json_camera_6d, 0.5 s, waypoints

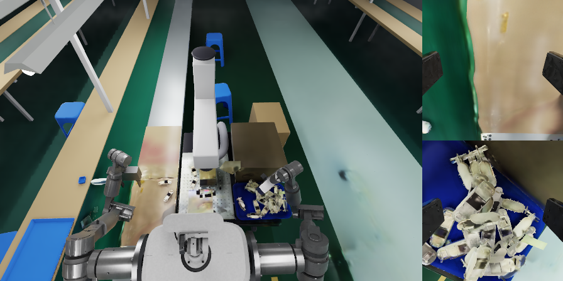R 318 262 1223, -2 33 94, 78 -58 22, 94. L -489 273 1257, -1 65 76, 100 -1 3, 94. Camera 1262, 0 -63 -78
{"right": {"position": [0.318, 0.262, 1.223], "rotation": [-0.623, -0.744, 0.243, 0.782, -0.583, 0.221], "gripper": 0.094}, "left": {"position": [-0.489, 0.273, 1.257], "rotation": [-0.028, -0.762, 0.647, 1.000, -0.013, 0.028], "gripper": 0.094}}

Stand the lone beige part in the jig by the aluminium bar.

{"right": {"position": [0.240, 0.271, 1.252], "rotation": [-0.551, -0.801, 0.233, 0.834, -0.533, 0.142], "gripper": 0.094}, "left": {"position": [-0.489, 0.273, 1.257], "rotation": [-0.027, -0.763, 0.646, 1.000, -0.013, 0.027], "gripper": 0.094}}
